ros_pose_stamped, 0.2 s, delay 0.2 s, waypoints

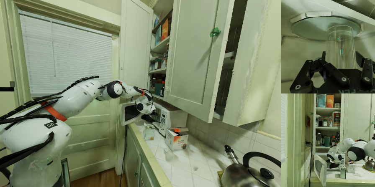R 877 119 126, 88 12 -45, -13 99 0, 76. Camera 59 -418 496, 71 69 -13, 70 -71 7
pose: {position: {x: 0.8766, y: 0.1190, z: 0.1264}, orientation: {x: -0.056, y: 0.851, z: 0.034, w: 0.522}}
gripper: {position: 0.0762}

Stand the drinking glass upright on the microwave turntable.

pose: {position: {x: 0.9032, y: 0.1229, z: 0.1199}, orientation: {x: -0.047, y: 0.846, z: 0.029, w: 0.530}}
gripper: {position: 0.0356}
